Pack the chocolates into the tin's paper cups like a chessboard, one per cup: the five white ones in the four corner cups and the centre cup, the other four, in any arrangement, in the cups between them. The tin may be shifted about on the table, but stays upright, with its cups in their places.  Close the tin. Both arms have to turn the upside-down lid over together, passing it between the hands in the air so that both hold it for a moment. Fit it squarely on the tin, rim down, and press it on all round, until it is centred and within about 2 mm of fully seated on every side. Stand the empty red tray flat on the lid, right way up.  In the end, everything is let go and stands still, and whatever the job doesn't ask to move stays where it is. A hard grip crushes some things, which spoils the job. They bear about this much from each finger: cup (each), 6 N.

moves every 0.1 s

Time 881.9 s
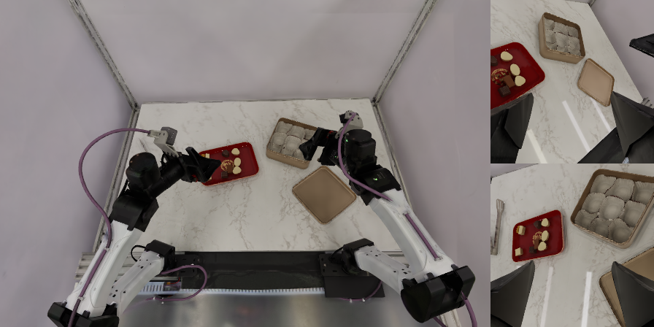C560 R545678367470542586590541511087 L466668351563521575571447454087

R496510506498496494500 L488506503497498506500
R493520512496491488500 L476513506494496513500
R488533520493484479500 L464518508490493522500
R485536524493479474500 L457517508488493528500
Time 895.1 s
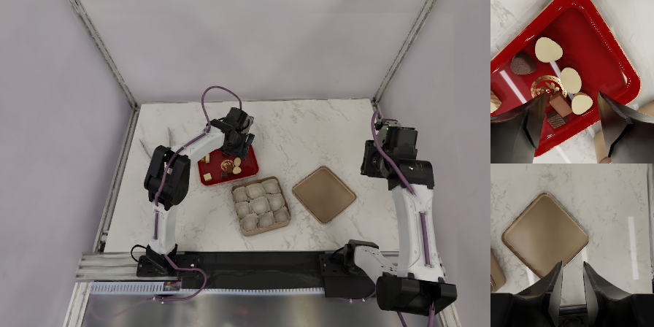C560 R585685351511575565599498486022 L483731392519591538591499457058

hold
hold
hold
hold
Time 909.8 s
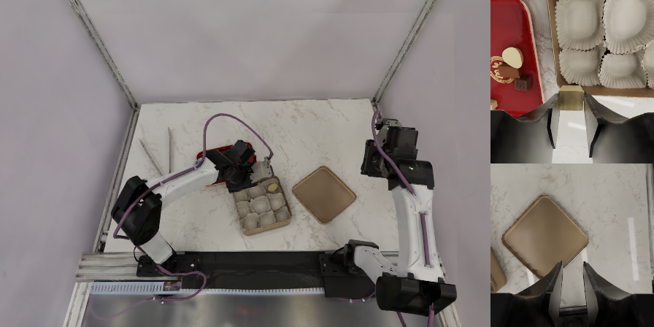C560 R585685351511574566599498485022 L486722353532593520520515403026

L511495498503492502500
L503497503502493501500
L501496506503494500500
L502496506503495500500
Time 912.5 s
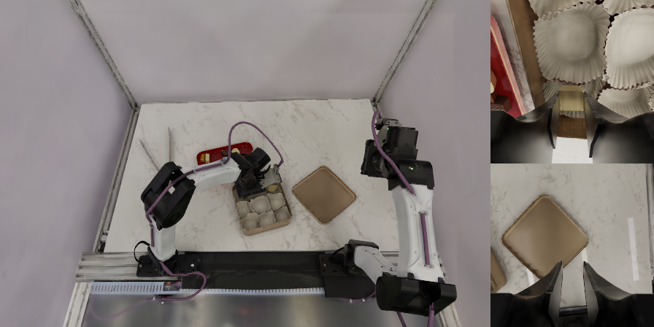C560 R585685351511574566599498485022 L489739353516598513524509403026

L498505499
L498500498499500501514
L498499498500500501505
L497499498
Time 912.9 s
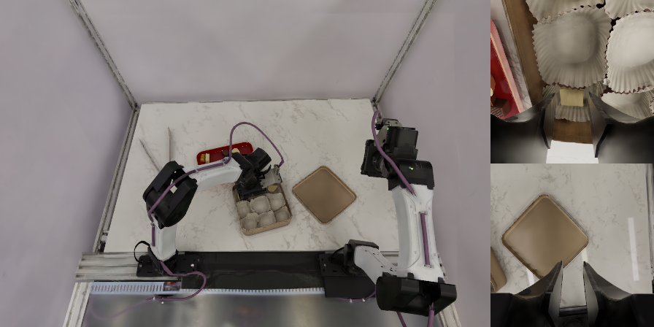C560 R585685351511574566599498485022 L489739353516598513524509403036

L497500498499500501495
L497500498
L497500498
L497500498
L497490499501500499500
L498481499503500496500
L498464499507500492500
L498448499510500489500
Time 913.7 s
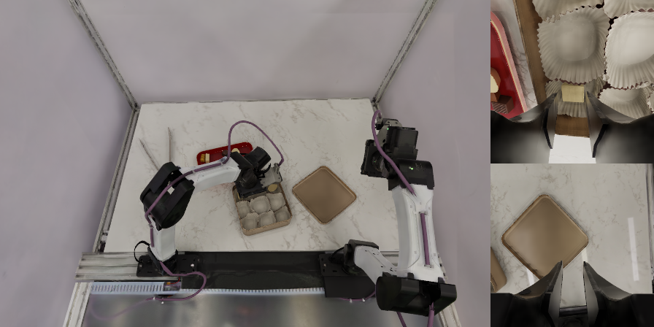C560 R585685351511574566599498485022 L489737354517597514524510403031

L494446499511500488500
L490453499509500489500
L474484517503504493510
L461508535498507496510
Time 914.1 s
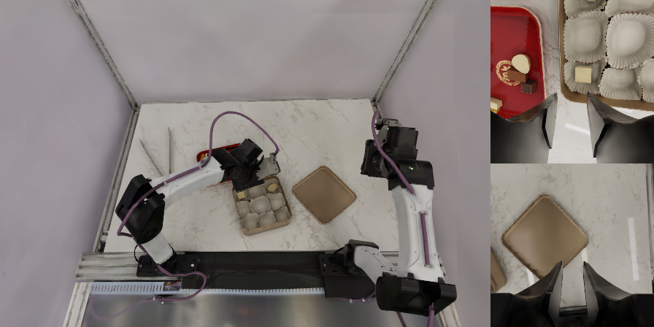C560 R585685351511574566599498485022 L488720357532591525526517405037

L450525552494511497522
L451532556493515497515
L468529544494517496511
L483519536497517494500
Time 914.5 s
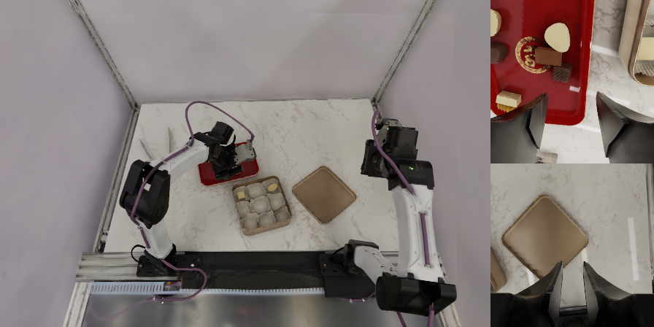C560 R585685351511574566599498485022 L471729374531593517523510403054

L496506519500514494500
L503500508500511495500
L505499500500508496500
L504499500499505497500
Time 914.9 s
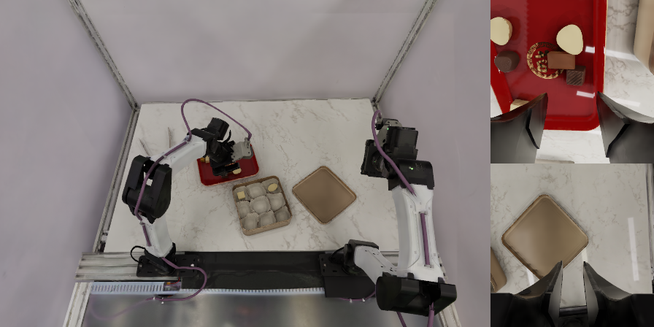C560 R585685351511574566599498485022 L471730377535592515516510402055

L503500499499504497500
L502500499499503497500
L501501499499502498500
hold
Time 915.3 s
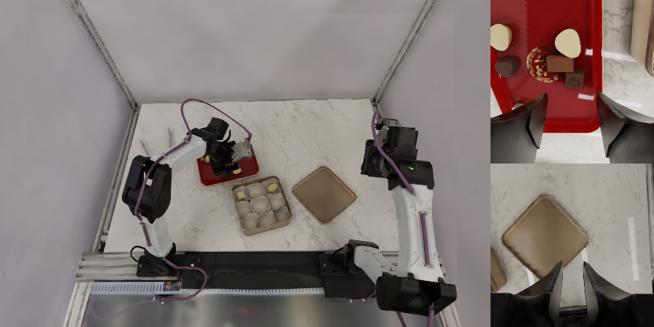C560 R585685351511574566599498485022 L472730377537592514513510401055

hold
hold
hold
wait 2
L499503500499499500494
